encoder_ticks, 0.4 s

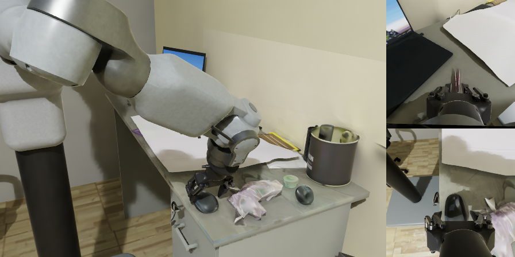R joints 49 11 -111 96 35 0 -55, 376 -316 20, 1 49 -87, 100 -4 -1, 78. L joints 64 -1 -1 -73 -58 3 41, 428 558 16, 53 -36 -77, -56 -83 0, 30. Camera 57 -1000 516, 36 86 -37, 92 -39 -1
2608,2168,787,3139,2450,2051,1418,78,2775,2035,2041,1214,1384,2077,2513,30

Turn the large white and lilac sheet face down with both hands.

2693,2105,828,3188,2437,1989,1308,78,2796,2191,2105,1132,1271,2009,2523,31
